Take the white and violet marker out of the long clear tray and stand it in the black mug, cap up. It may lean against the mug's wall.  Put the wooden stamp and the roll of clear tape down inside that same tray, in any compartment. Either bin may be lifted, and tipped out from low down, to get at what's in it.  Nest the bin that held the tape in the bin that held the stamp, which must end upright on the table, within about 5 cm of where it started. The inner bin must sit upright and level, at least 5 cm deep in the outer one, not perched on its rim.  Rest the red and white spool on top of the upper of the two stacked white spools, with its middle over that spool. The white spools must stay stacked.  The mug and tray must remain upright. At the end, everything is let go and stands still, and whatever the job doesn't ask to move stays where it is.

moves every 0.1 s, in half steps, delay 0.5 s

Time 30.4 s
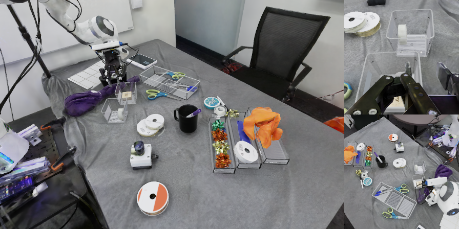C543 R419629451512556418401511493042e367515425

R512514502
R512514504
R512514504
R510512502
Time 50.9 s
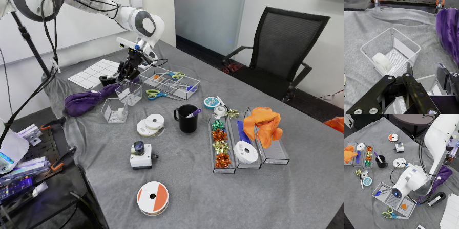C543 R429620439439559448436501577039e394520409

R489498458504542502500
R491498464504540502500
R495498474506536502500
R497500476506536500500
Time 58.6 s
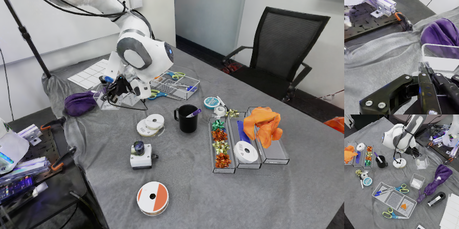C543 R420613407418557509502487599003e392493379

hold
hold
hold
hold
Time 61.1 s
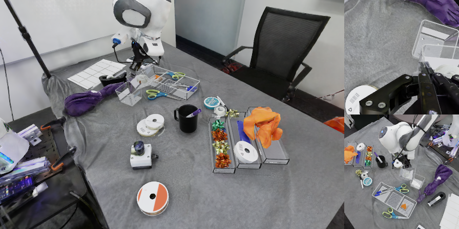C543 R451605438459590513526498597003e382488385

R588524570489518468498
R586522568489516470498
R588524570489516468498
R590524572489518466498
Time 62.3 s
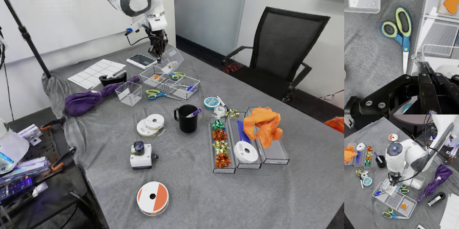C543 R480606465507600501549495587003e381498402

R492576514469498455498
R494574512471496455498
R498570510473496457498
R502558508479496467498
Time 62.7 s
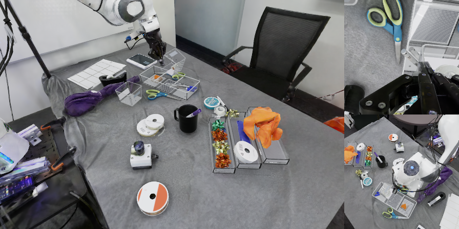C543 R480614471528595486550498587003e376504413

R504550506481496469498
R508540508481496471498
R510534510483494474498
R510530510485494478498
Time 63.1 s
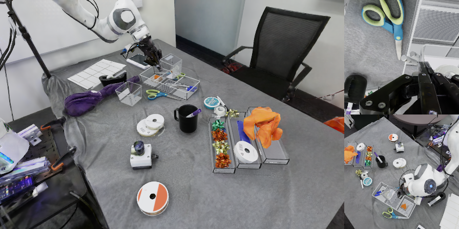C543 R477623473548583471550501586003e367512423

R506530510483496480498
R506528508481498477498
R504528508479498475498
R502530510481496477498
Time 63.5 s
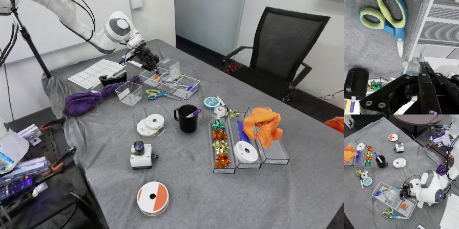C543 R476628474559573464550502586003e361519430

R504528508484496484498
R506524506488496490498
R510518502492498494498
R510514500494498498498
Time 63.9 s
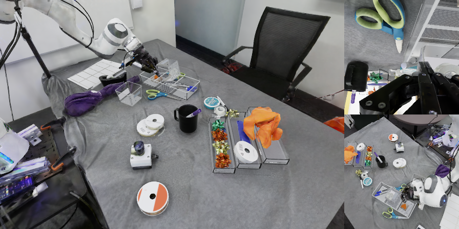C543 R475629474566564459551503586003e356525434

R510514498
R506516498
R504518498
R504516498
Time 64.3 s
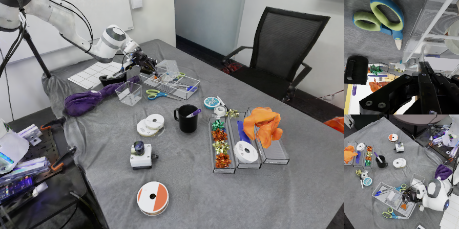C543 R475631476570557457550504586003e354531436

R504510500
R502504502
hold
hold
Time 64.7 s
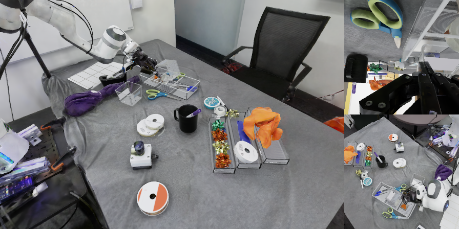C543 R475632475571556456550504586003e354532436

hold
R496500498
R496500498
R496500498
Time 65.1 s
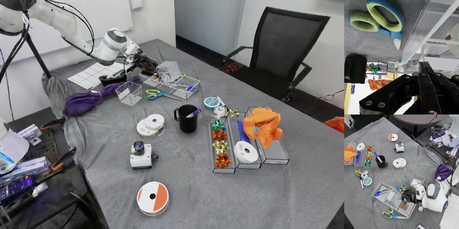C543 R476633475571555456550505587003e354534436

hold
hold
hold
hold
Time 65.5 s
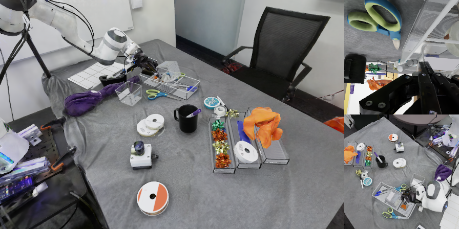C543 R476633476571555456550505587003e354534436

hold
hold
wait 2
R498502496
hold
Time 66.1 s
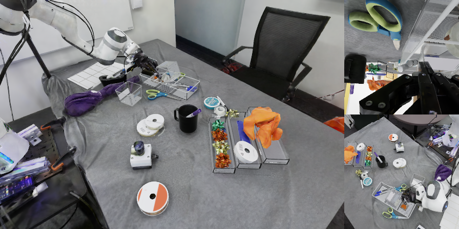C543 R476633476571556456549505587003e354533436

R516482482502500502498
R537462467504500504498
R547440461514500516498
R549424463523498529498
R535422469531498539498
R513428474537498545498
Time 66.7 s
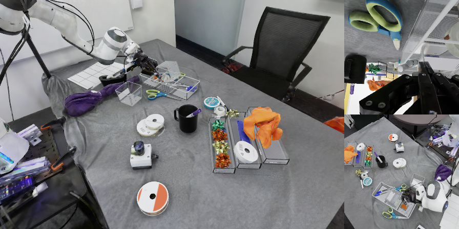C543 R476633475570556456550506587003e355532436

R479448479539498549498
R452466481539498549498
R430484480539498549498
R421494478539498549498
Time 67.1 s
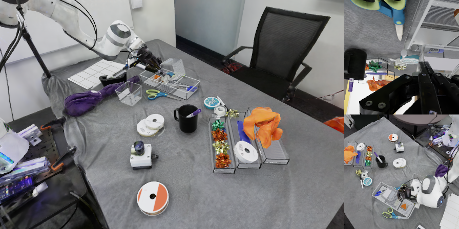C543 R484623469565564459549505587003e361523431

R417498474537498549498
R419496470537498547498
R423494468537498547498
R425494466537500547498
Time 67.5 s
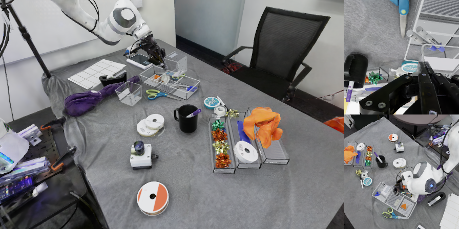C543 R483615466547583471548503588003e368507419

R427494464537502547498
R425496462535502547498
R425496462533502547498
R427496462533502547498
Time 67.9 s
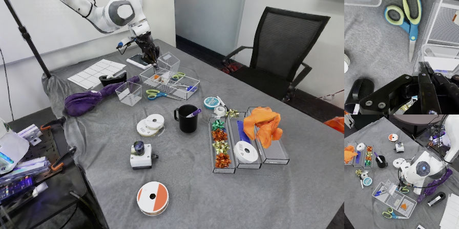C543 R472613463525596487546500589003e372496407

R429496462531504547498
R431496464531504547498
R433496464531506547498
R435498466533506547498
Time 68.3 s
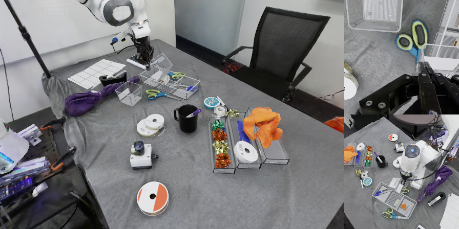C543 R461611459502600504544496589003e374489396

R435498468533506547498
R437498468533508547498
R439496470531508547498
R441496470531508547498
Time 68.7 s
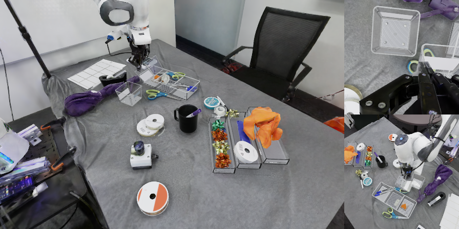C543 R450608454478596518544493590003e376485389

R447496475529508547498
R455500479527510543498
R468508485523510537498
R482526492515510526498
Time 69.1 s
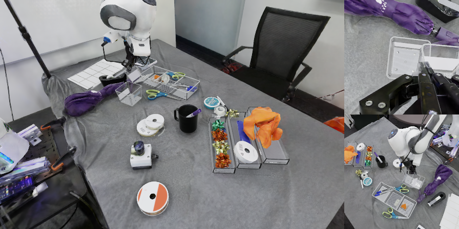C543 R439606449456584531544490589003e378485384

R492538498509510520498
R498544502508510516498
R502544502506512514498
R506542502504512512498
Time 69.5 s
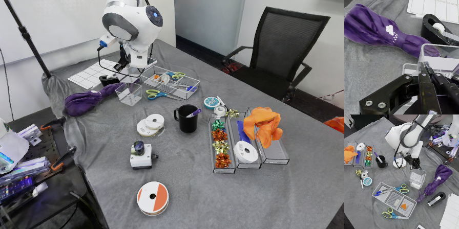C543 R430602444439568541545487588003e381485381

R508540500504512512498
R508538500504512512498
R510536500504512510498
R512532500502512510498
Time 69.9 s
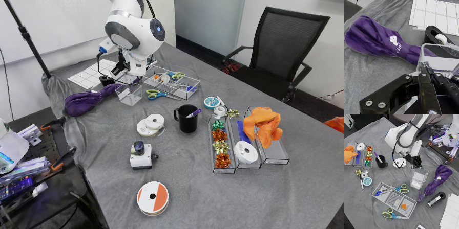C543 R427604444435562543545486588003e383487380

R514526502500512508498
R516522502500512508498
R518520504500512506498
R518520504500512506498
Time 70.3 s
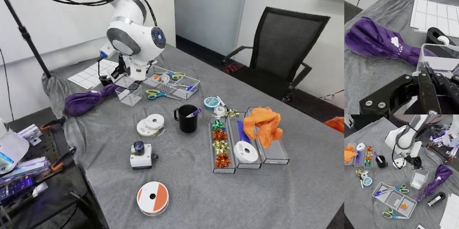C543 R425607443433560544545486588003e385488381

R516520500500510506498
R516518500498508504498
R512512500
R508504502
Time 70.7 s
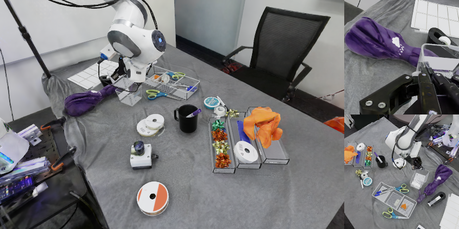C543 R425607443433559545546486588003e386489381

R502498504
R500494502
R498494502
R496496502
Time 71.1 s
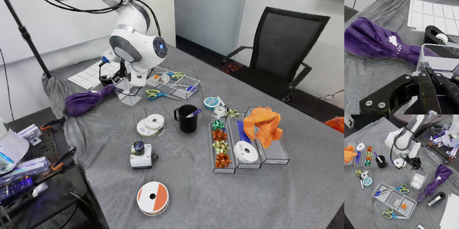C543 R427610443433557548550487585003e388491381

R494496500
R494498500
R496498498
R496498496
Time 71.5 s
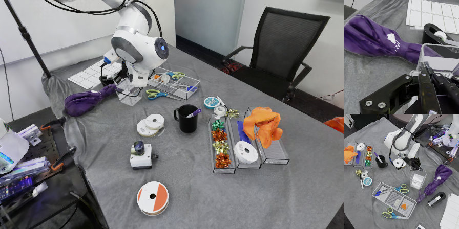C543 R428610443434557548550486585003e389491382

R498498496
R498498496
R498498498
R496498498
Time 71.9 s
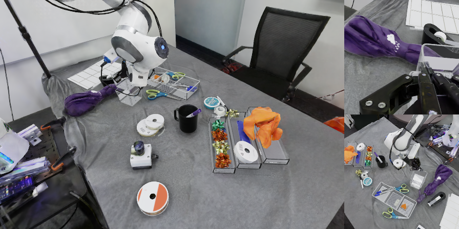C543 R428610444433557548551487585003e389491382

R496498498
R496498498
R496500498
R496500498
R496500498
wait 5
R502514498
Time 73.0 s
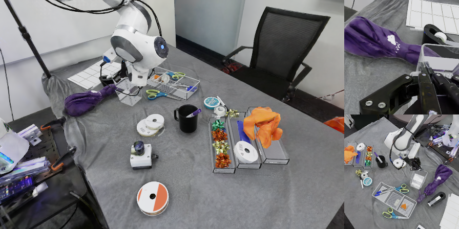C543 R427610443433557548551487585003e388491382

R504526498
R504538498
R508550498500502496498
R508566500
R508572502
R508572506
R510558508506498498498
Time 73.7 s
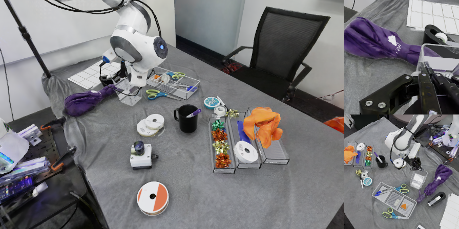C543 R427610443433557548551488585003e388491382

R510552510506498498498
R514544514508498496498
R518540516508500496498
R518538516508500496498
